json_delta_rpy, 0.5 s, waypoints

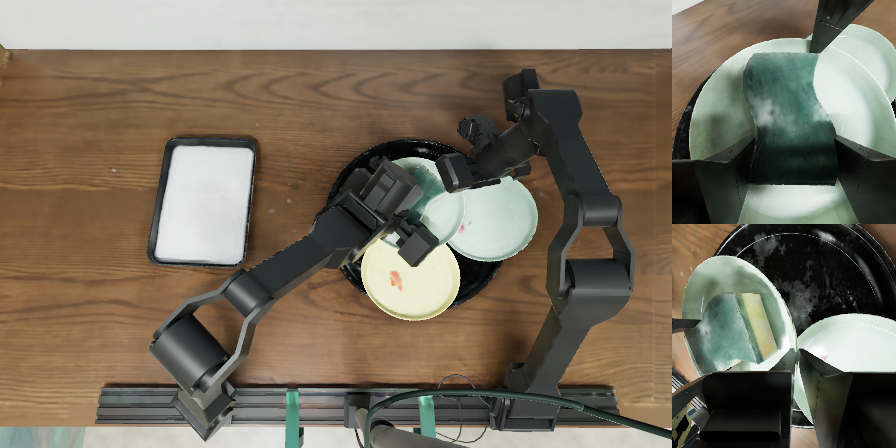R 384 -179 105, -6 41 -91, 34 -85 -40, 2. L 334 -76 97, 42 -48 -77, -73 -68 3, 56. Camera 31 39 910, 32 1 -95, 1 -100 0

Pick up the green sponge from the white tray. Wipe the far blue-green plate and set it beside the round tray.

{"right": {"position": {"x": -0.5, "y": 0.2, "z": 0.1}, "rotation": {"roll": 0.2, "pitch": 0.1, "yaw": 0.2}, "grip": 0.00}, "left": {"position": {"x": 10.5, "y": 10.8, "z": 7.2}, "rotation": {"roll": 2.6, "pitch": 0.8, "yaw": 0.1}, "grip": 0.61}}
